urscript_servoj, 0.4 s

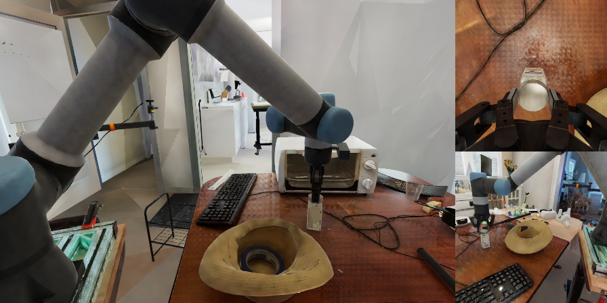R joints -176 -48 87 -129 -90 39, 679 182 119, 0 0 -100, -57 -82 0, 41. Camera 269 -379 455, 23 93 -28, 97 -25 -5
servoj([-3.0715, -0.8402, 1.5210, -2.2554, -1.5697, 0.6776])
rq_move(133)

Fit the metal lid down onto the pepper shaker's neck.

servoj([-3.0729, -0.8544, 1.5155, -2.2268, -1.5684, 0.6422])
rq_move(253)
